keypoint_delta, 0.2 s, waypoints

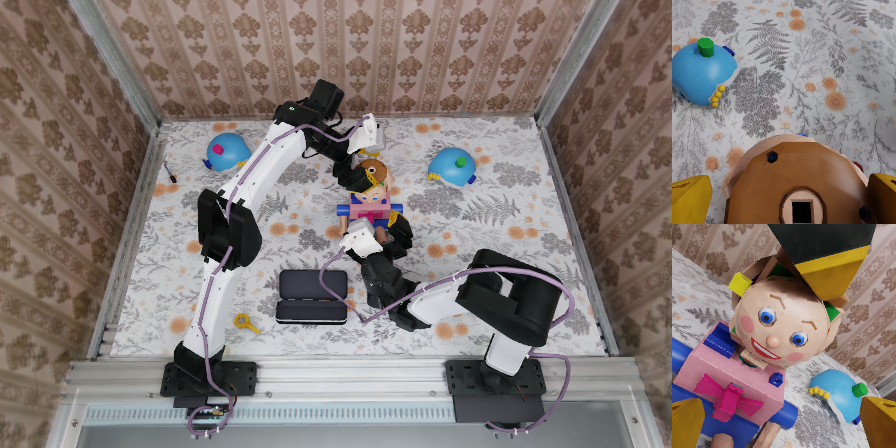R 70 808 458, 1 9 100, 79 -61 5, 81. L 64 752 566, 78 62 -7, -7 -2 -100, 79. Camera 958, -2 87 49, 100 3 0

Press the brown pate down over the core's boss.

R537472509478530478463520512 L461479499498502506497500497
